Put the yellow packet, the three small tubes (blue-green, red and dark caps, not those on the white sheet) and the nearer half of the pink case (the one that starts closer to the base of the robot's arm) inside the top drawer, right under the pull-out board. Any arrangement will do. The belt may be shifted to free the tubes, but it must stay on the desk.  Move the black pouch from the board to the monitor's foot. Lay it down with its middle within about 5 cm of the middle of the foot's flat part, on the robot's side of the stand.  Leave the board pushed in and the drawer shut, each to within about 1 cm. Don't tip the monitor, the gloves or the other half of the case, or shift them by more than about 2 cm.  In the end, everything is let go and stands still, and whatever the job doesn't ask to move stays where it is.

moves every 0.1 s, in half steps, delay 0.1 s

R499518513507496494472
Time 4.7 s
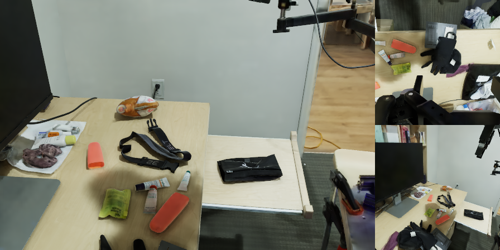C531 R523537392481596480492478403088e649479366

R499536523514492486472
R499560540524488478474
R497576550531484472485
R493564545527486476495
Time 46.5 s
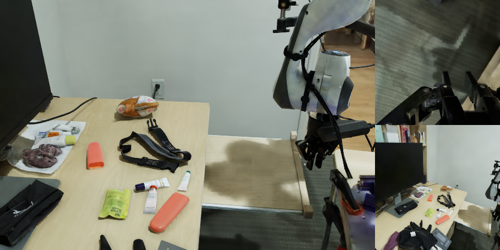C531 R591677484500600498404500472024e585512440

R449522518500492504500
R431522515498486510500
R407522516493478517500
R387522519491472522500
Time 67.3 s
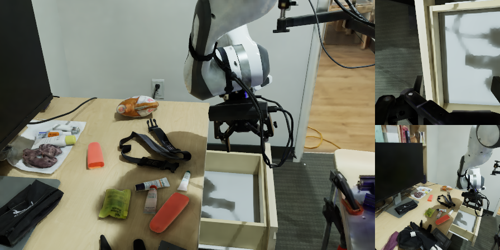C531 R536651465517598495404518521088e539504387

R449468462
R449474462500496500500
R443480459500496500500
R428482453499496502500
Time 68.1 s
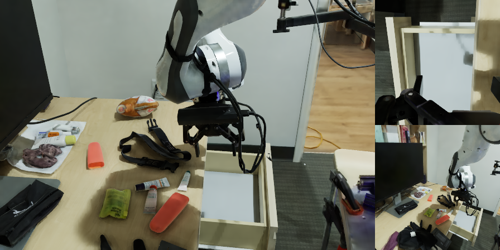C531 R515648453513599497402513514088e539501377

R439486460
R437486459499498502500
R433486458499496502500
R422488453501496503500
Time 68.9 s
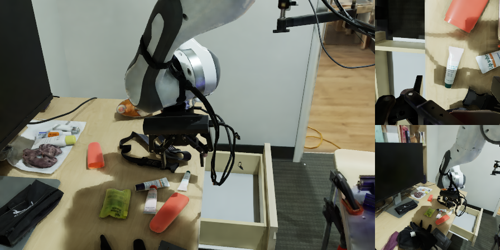C531 R495647442508600497401508509088e538502372

R440494471
R439494471504496502500
R436498467504496500500
R423498460504496500500
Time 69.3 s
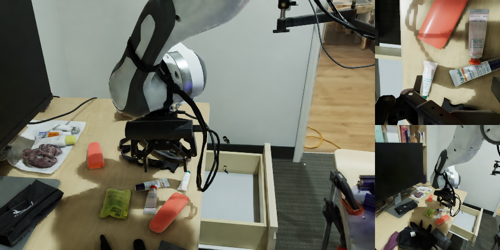C531 R485646437505600497400505505088e537502371

R439500469
R436502467503496499500
R437502468503496499500
R435500469503496499500
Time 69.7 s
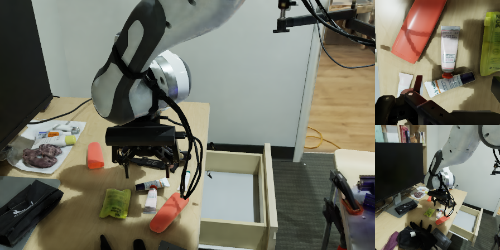C531 R474646431502600498400502503088e536505369

R439500471503496499500
R448500474
R457500478503498497500
R466500484504498495500
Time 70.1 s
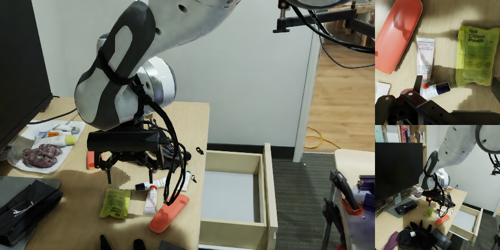C531 R465646426500600498400500500088e534507367

R473500487504498495500
R477498488
R481498488
R483498489503500497500
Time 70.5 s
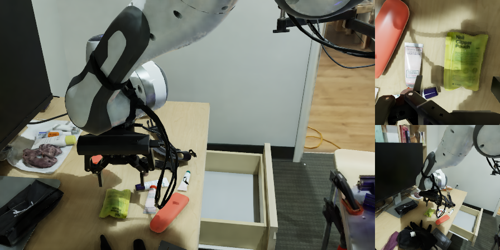C531 R461647424500600498400500498088e533509367

R483498489
R485498489
R488498493
R493498495
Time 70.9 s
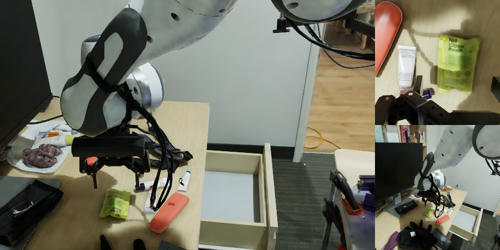C531 R458647423499600498400499498088e533510366

R497498497
R500496496
R502496496
R502496496
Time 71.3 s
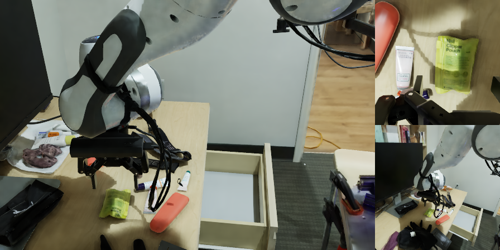C531 R458647423499600498400499498088e533510366

R502496496
hold
hold
R501498503
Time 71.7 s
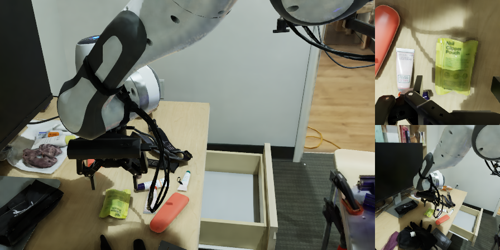C531 R458647422501600499400501498088e533510366

R502498505
R502498505
hold
hold
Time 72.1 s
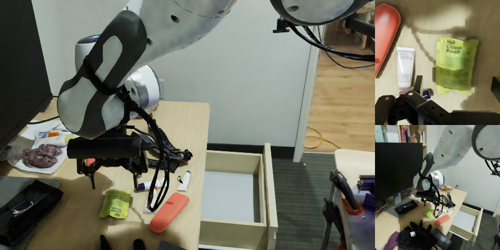C531 R458646423501600499400501499088e533510366

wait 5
R499516497500502500500
R497530492500504500500
R495542491
R493548491
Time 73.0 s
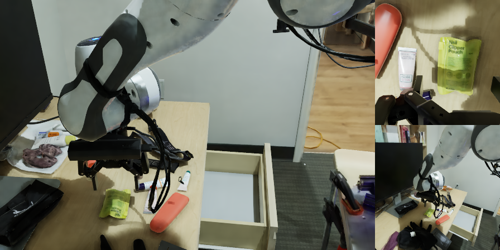C531 R459648423502600500400502499088e532511365

R489542491
R485538494500504506500
R484530496499504508500
R484526498499504508500
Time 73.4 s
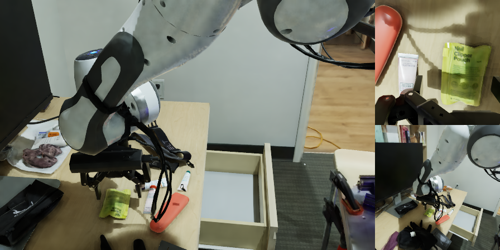C531 R460653422505600501400505498088e531515365

R484526498499504508500
R481526499499504508500
R481526499498504510500
R483522500496504509500
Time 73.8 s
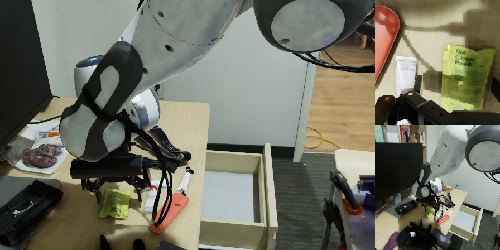C531 R460656421505600501400505498088e530517364

R483516500496504509500
R482510501496504509500
R482506501496504509500
R483506500496504509500
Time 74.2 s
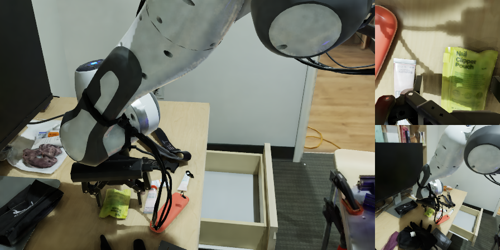C531 R460658421505600501400505499088e529518365

R483506500496504509500
R487506499497502507500
R491502501
R496500500
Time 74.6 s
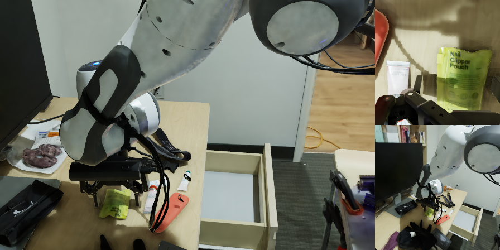C531 R458659421502600500400502501088e529519366

hold
hold
hold
hold
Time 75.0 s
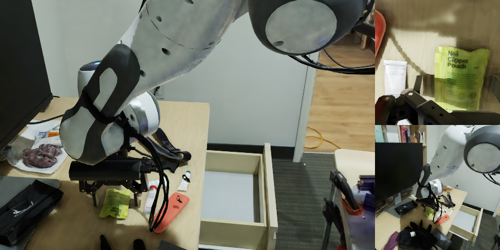C531 R457659422501600500400501500088e529519367

hold
hold
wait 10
R503498499500500500460
R503498499500500500460
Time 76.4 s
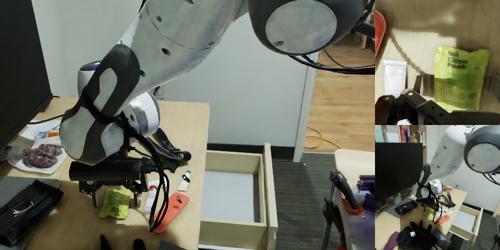C531 R457659422501600500400501500087e529519367

R503498499500500500460
R503498499500500500460
R505500498501502498460
R509504499501502498460
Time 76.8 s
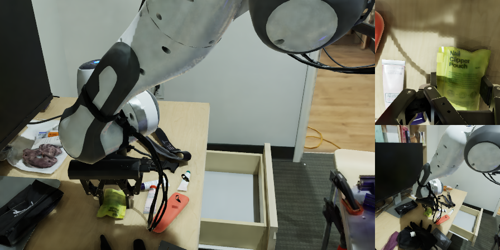C531 R457658422500600500400500500054e529518367

R507504499501500498460
R509504499501500498460
R509504499501500498460
R507504499
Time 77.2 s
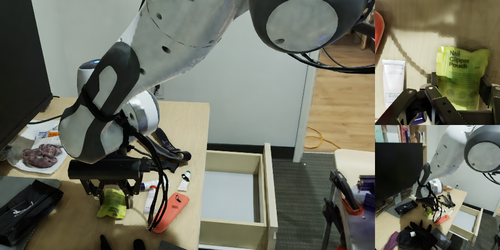C531 R457658421500600500400500500053e529518367

R507504499
R506504500
R504504500
R504506500
R504504500
R504478500
R504450500
R514426512500498500490
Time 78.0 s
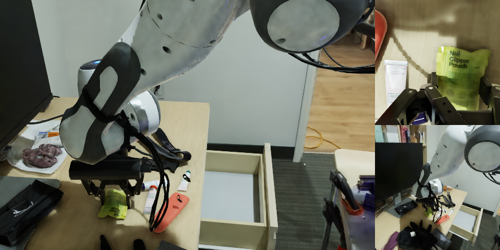C531 R458658422501600500400501500053e530516366

R521406522500494500490
R543418537500484500490
R559438550498476499490
R572458557500472500490
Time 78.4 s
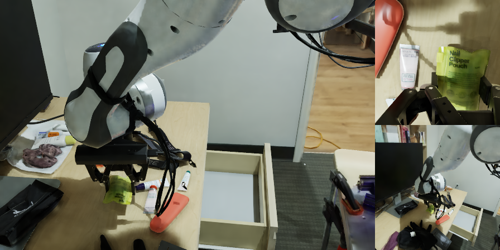C531 R462649425500600502400500497053e532511366

R553472545499478502490
R549480550501476503490
R546482556502474505490
R550482562502472505490
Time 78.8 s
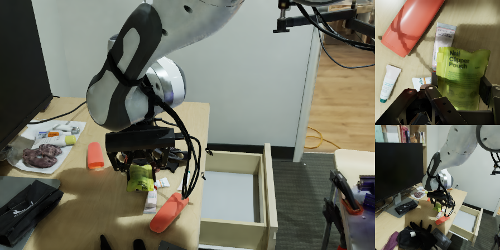C531 R473647432501600501401501486053e535506369

R534482549502478505490
R533480550501478507490
R535480553501474507490
R542482560501472507490
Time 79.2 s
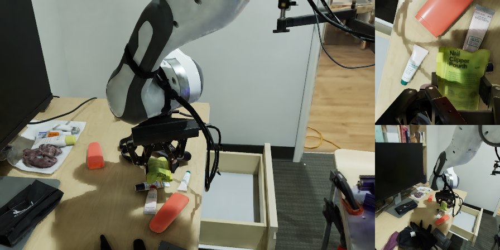C531 R482648440501600503403502476053e537503373

R530482549500478506490
R533480552501478509490
R534480555501474509490
R542480562503472510490
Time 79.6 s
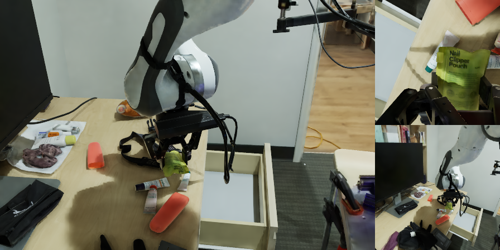C531 R491648447501600503406502465053e539501378

R527480550501478509490
R529480555501478509490
R530480558503476510490
R540482566503474510490
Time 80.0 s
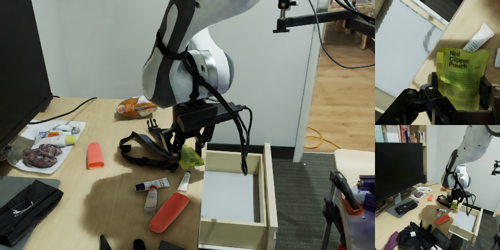C531 R500648454500600503411501454053e542499385

R526482554503480510490
R529482557503480510490
R531482562503478510490
R539482568504474510490e543482563
